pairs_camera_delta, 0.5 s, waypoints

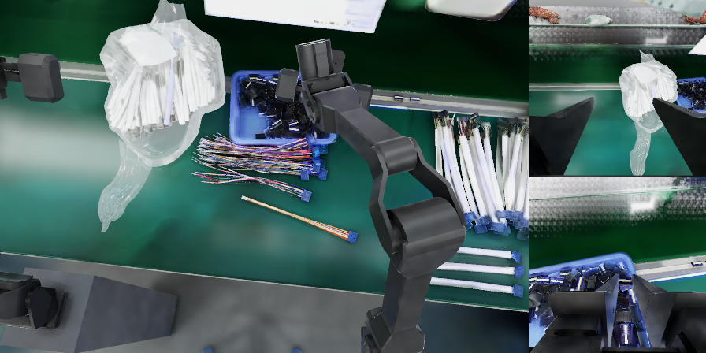R 129 -194 801, 17 -38 91, 97 22 -9, 18. L -368 -173 568, 10 -45 89, 99 11 -6, 86. Camera 738, 0 -36 -93

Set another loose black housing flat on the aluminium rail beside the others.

R: position x=+88 y=-5 z=+19 rotation rx=-1.0 ry=-1.1 rz=-4.4 grip=-4 | L: position x=+0 y=+0 z=+0 rotation rx=+0.1 ry=+0.0 rz=-0.1 grip=+1
